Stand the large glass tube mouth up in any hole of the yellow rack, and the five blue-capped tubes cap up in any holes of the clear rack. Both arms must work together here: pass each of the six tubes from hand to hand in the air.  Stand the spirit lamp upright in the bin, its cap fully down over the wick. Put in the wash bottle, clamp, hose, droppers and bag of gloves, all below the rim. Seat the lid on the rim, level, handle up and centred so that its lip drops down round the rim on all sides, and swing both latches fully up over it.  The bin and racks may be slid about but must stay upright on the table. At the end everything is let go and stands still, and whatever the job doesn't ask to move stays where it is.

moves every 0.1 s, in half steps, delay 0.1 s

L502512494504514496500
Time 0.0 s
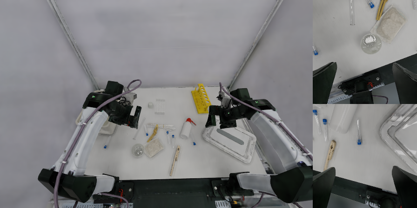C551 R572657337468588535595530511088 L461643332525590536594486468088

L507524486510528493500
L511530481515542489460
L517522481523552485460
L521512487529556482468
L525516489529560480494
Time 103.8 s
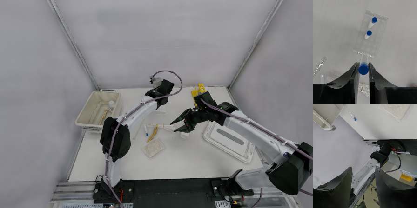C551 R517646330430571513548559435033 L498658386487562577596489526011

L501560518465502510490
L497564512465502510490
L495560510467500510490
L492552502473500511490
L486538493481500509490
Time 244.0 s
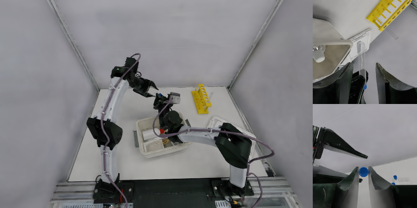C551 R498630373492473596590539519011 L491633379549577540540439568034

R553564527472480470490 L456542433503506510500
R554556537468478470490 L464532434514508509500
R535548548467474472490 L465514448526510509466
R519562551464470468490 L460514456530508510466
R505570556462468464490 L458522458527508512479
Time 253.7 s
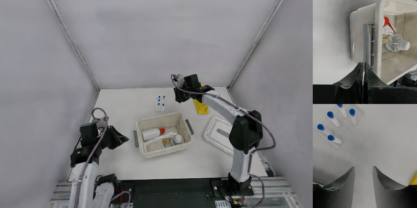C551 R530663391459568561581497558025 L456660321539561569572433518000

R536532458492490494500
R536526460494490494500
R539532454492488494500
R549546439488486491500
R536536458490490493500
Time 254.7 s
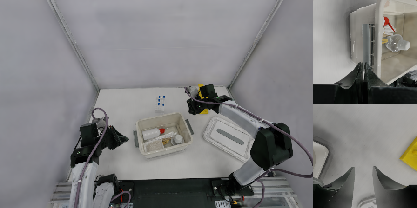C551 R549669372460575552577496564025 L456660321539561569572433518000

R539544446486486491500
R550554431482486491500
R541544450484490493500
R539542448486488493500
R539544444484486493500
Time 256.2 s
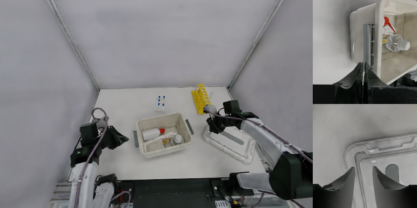C551 R580679344467586539568493573025 L456660321539561569572433518000

R534542434480484497500
R536542432478484497500
R542544422476484497500
R534540434478488499500
R524536437478486499500
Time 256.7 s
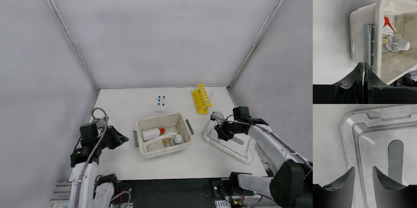C551 R590683335471589535565492575025 L456660321539561569572433518000

R515534445480484501500
R517532445480488503500
R515530449480490503500
R507528454480490505500
R500526458482490505500
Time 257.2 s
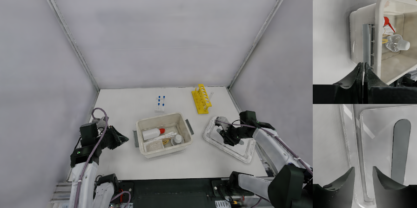C551 R596685329473591531563492577025 L456660321539561569572433518000

R498526460482490507500
R498526460482492507500
R498526462482492507500
R498526464482494507500
R492524467482494507500
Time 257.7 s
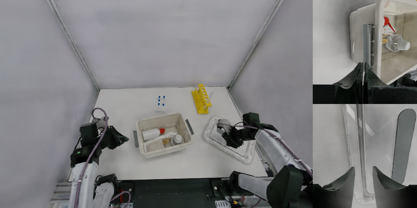C551 R600685325474592529560492579025 L456659321539561569572433518000

R490522471483496509500
R485522475483496509500
R485522475483496509500
R485522475483496509500
R485522475483496509500
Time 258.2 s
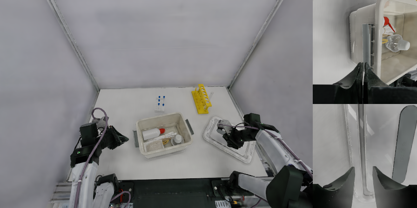C551 R600686325474592528559492580025 L456659321539561569572433518000

R487520479485498509500
R489516485488498507500
R492510492494500504500
R496504498
hold
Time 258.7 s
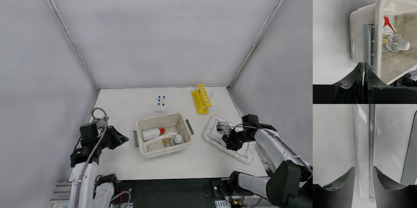C551 R599688322470593522558500581025 L456659321539561569572433518000

hold
R500498504
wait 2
R500506500500500500500
R498514498
R496522496500498502500
R496526500
R500528508
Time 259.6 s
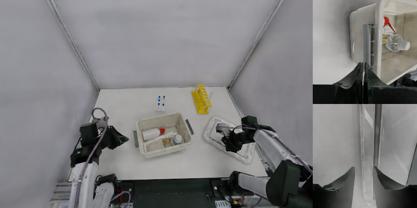C551 R598691320469593520558502581025 L456659321539561569572433518000

R501526512
R503526514
R503522516
R503520516
R505518516
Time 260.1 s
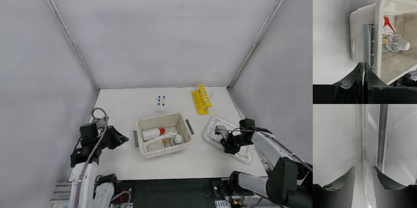C551 R598695319469593519558503581025 L456659321539561569572433518000

R505516514
R503518512
R503520514
R503520514
R503520514
R503520514
R503520514
R503520514
R503520514
R503520514
R503520512
R503520512
R503520514
R503520514
R503520514
R503520514
R503520514
R503520514
R501508510
R502494506
R502484504
R500472500
R503474510
R509478525
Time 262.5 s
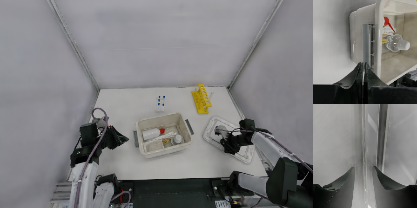C551 R598695319469593520558502581025 L456659321539561569572433518000

R509494527
R509506523
R505514514
R505514514
R505518510
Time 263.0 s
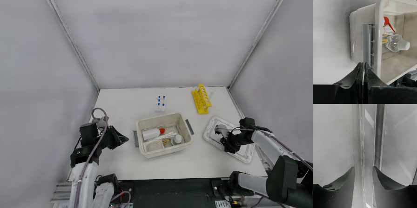C551 R598695320469593519558503581025 L456659321539561569572433518000

R506520508
R505518510
R505520510
R505522510
R505522510
R506522508
R506522508
R506522508
R506522508
R506522508
R506522508
R506522508
R506522508
R506522508
R506522508
R506522508
R506522508
R506522508
R506522508
R504508506
R502496504
R500484502
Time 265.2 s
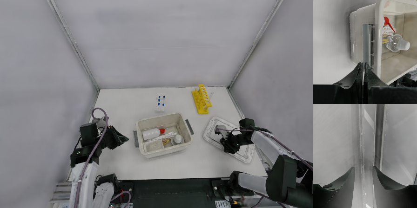C551 R598696320468593520558502581025 L456659321539561569572433518000

R500472500
R502476508
R505480518
R507494520
R505506516
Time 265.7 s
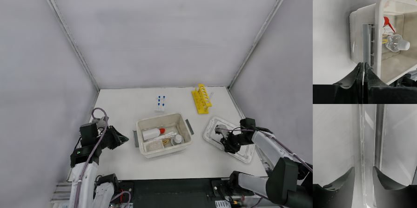C551 R598694320469593521558502581025 L456659321539561569572433518000

R505514512
R503516512
R503520510
R503520510
R503518510
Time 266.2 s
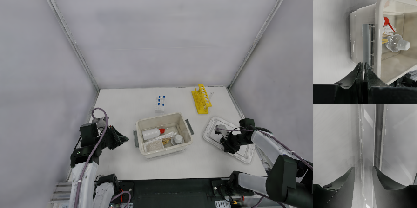C551 R598696320468593520558502581025 L456659321539561569572433518000

R503520510
R504524508
R504524508
R504524508
R503522510
R504522508
R504522508
R504522508
R503522510
R504522508
R504522508
R503522510
R503522510
R503522510
R504522508
R504522508
R503522510
R502510506
R502496504
R502484502
R500472500
R506476504
R511478513
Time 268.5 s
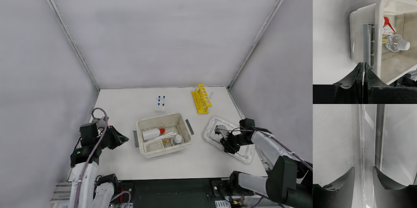C551 R598695320469593520558502581025 L456659321539561569572433518000

R511492517
R509504515
R507512510
R506516508
R506518508
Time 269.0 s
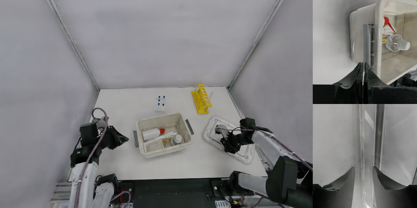C551 R598695320468593520558502581025 L456659321539561569572433518000

R506520508
R505518510
R505520510
R505522510
R505522510
R505522510
R505522510
R505522510
R505522510
R505522510
R505522510
R505522510
R505522510
R505522510
R505522510
R505522510
R505522510
R505522510
R505522510
R505508510502498498505
R505492510502500498505
R505492512502500498505
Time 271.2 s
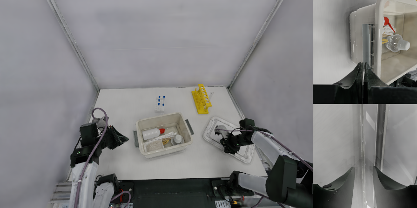C551 R598696320468593520558502581026 L456659321539561569572433518000

R505492516
R507494516
R507494516
R509498517504500496500
R507504516504500496500
R507508516
R507514516504500496500
R509516517504500496500
R509520517504500496500
R509520517504500496500
R507520516504500496500
R507520516504500496500
R509520517504500496500
R509520517504500496500
R509520517504500496500
R507518516504500496500
R507518516504500496500
R509518517506500496500
R509520517506500496500
R509520517504500496500
R507520516504500496500
R507520516504500496500
R509500513506500496500
R511480511506502496500
R511482511504502496500
R509484511504500496500
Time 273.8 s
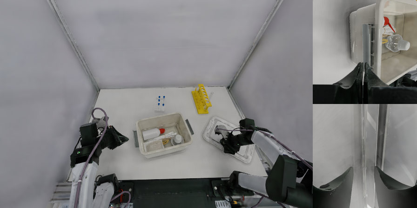C551 R598695320468593519558503581030 L456659321539561569572433518000

R509486511504500496500
R508488508
R508488508
R508488506
R508490506
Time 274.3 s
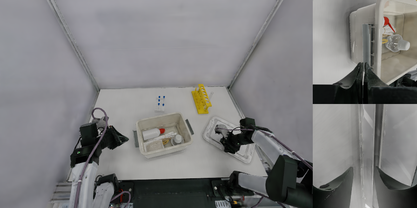C551 R598695321468593520558502581030 L456659321539561569572433518000

R506494502
R504498500
R504498500
hold
hold
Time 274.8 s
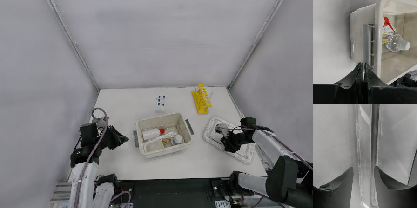C551 R599694321469593521558501581030 L456659321539561569572433518000

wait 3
R500504502
R498508502
R498510502
R498514502
R498516500
R498520500
R498522498
R496524496
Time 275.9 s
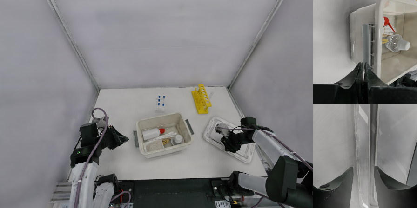C551 R599694322470593522558500581030 L456659321539561569572433518000

R496528492
R496528492
R497528490
R496528492
R496526492
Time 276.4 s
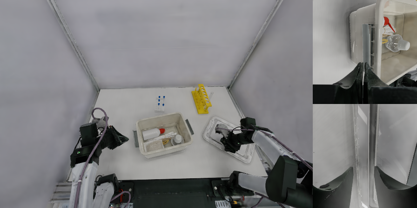C551 R599695322470593522558499581030 L456659321539561569572433518000

R496524492
R496522492
R496522492
R496522492
R498518492
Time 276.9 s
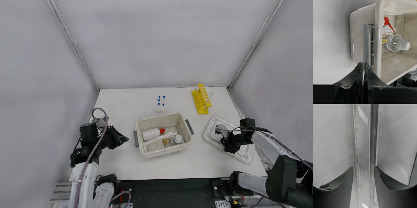C551 R599696321470593522558500581030 L456659321539561569572433518000

R498510498
hold
hold
hold
R498502506502500500469
R495504510502500500469
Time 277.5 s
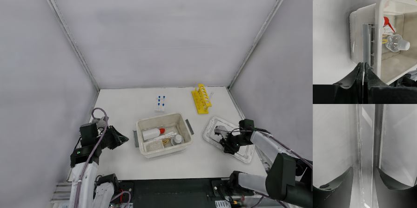C551 R599698321469593521558501581025 L456659321539561569572433518000

R494504506500500500481
R496504504498500500484
R496504504498500500484
R496504504498500500484
R496494504
R496486504
R496476504
R496468504
R492424504508492508490
R490382503517484515490
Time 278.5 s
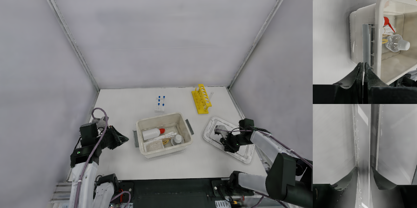C551 R599697321469593520558501582016 L456659321539561569572433518000

R478348503529476520490
R462332500535468524490
R433340488531462524490
R411350477527460526490
R393362472523460523490
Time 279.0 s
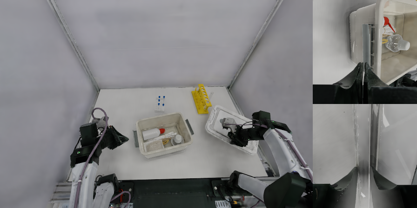C551 R597673324461587531548490587016 L456659321539561569572433518000

R382368469523462521490
R369380471519464517490
R364392468517470515490
R373414471511478511490
R393432476508488506490
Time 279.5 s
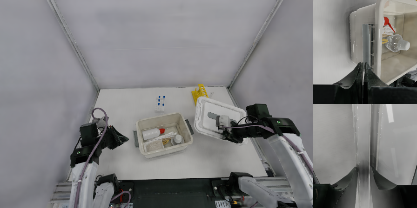C551 R575653319447580528522481596016 L456659321539561569572433518000

R412442491508496502490
R418446503510498501490
R413448509512498499490
R411452511512498499490
R407458511510498497490
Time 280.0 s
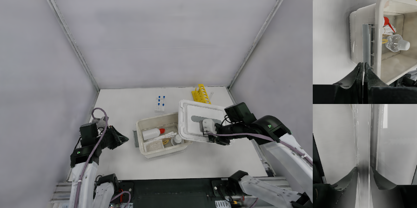C551 R558648314445582519509483598016 L456659321539561569572433518000

R407460513510498497490
R405462513508496496490
R403468511508496498490
R403472509506494498490
R402474505504492498490
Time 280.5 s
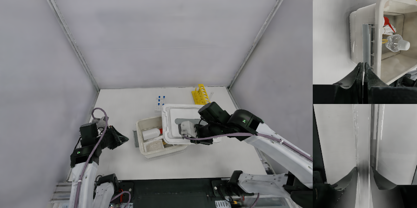C551 R538648312452587511495485599017 L456659321539561569572433518000

R402480503500490496490
R404486501498490496490
R416492495496490494490
R442490493496494496490
R456492492496494498490
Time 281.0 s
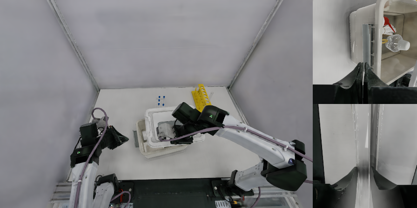C551 R520651311458591502485491598017 L456659321539561569572433518000

R466492492496494498490
R468494492496494498490
R466494490496494500490
R473492488496494500490
R475486489498494502490
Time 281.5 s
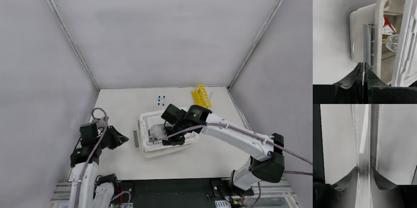C551 R514655311464593497481496598017 L456659321539561569572433518000

R477482489498494504490
R477484489498492504490
R479486487498492504490
R479484489498492504490
R483480489498494506490
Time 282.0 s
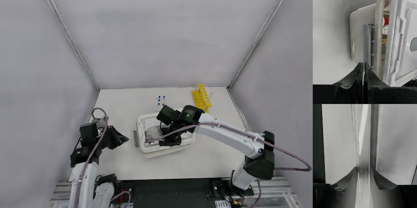C551 R511658311466594494479498598017 L456659321539561569572433518000

R485476489500494506490
R489474489502494506490
R490472491502496506490
R490474491502496506490
R490474493502496506490
R492478494502496506490
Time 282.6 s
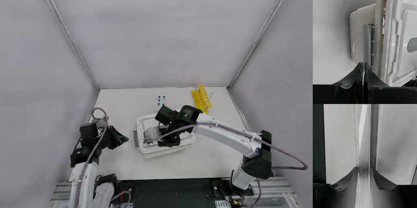C551 R510657310466594493478499598017 L456659321539561569572433518000

R496486494
R500494496
R502496498
R500494500
R500494500
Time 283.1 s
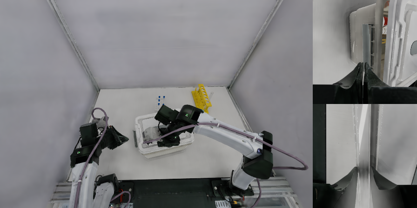C551 R509656310465593493477499597017 L456659321539561569572433518000

R500494500
R500496500
R500496500
R500496500
R500496500
R500496500
hold
R500502502500500504490
R502508502498500504490
R504514504496500506490
R504520506494502506490
R502522506494502506490
R501520510496502506490
R499514510
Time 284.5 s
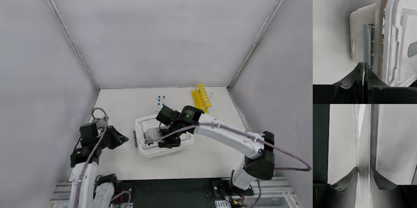C551 R510657308464593490476501597017 L456659321539561569572433518000

R500508508
R500506508
R500506508
R502508508
R502506508
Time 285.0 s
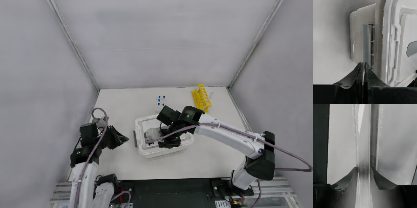C551 R510658309462592489476501597017 L456659321539561569572433518000

R500504506
hold
hold
hold
hold
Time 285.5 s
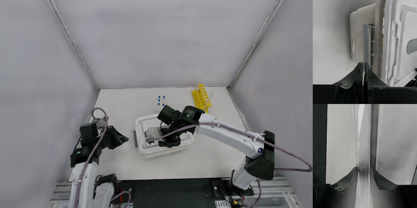C551 R510659310461591490477501597017 L456659321539561569572433518000

hold
R502510500
R502516500
R502516500
R500514500
R500516498
R500516498
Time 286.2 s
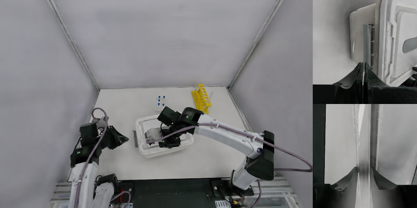C551 R510661310462592490476501597017 L456659321539561569572433518000

R500514498
R500518498
R500518498
R500518498
R500514498
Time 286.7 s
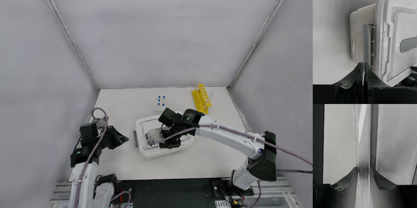C551 R510663310460591490476500597017 L456659321539561569572433518000

R500512498
R500512498
R500512498
R500510498
R500510498
R500510498
R500510498
R500510498
R500510498
R500508498
R500508498
R500508498
R500508498
R500508498
R500508498
R500508498498502498514 L496512472499506488500
R500508500498502498507 L491522445497512476500
R500508500498502498506 L495526446495514476500
R502492502 L517546445494524468500
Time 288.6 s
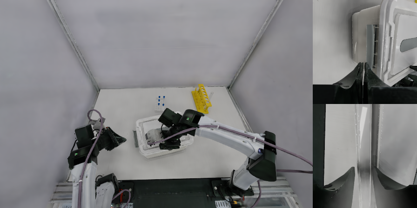C551 R510663310459591490476500597024 L451660319538559571569431520000

R504474500 L537554450496536462500
R506458500 L541566482495536454500
R506442500 L541566514495534450500
R510444499 L541540522502528462500
R527432487498510508500 L536532540510526465500
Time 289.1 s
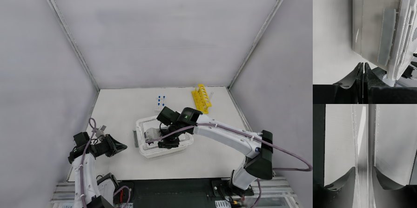C551 R508662310460591489476501597023 L453671315556555562556420520000

R545428474491522516500 L529532552514522465500
R543432474491520516500 L526524541512518469500
R555414477489526525500 L523514523505512474500
R555406479488528533500 L516494507507506484500
R571414484482532535477 L514480501513504491500
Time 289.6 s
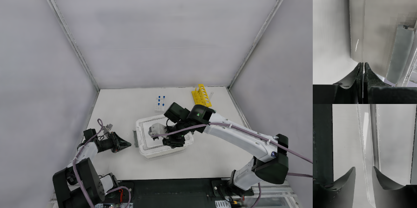C551 R514653308453588490487504599023 L456680323572544554544411515000

R575414492482534539477 L516484495507506490500
R574420502480532543486 L517488491503504490500
R574430508478530543500 L517492489499504490500
R571444516474526543500 L513498491496502492500
R569454520474524541500 L506500494
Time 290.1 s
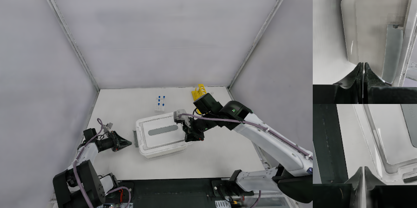C551 R530643312434575494511517598000 L457678323574539555541409510000

R567466522472520540500 L502500496
R565476520472516538500 L500502498
R559486519470514538500
R553494521468512536500
R543510524464512534500
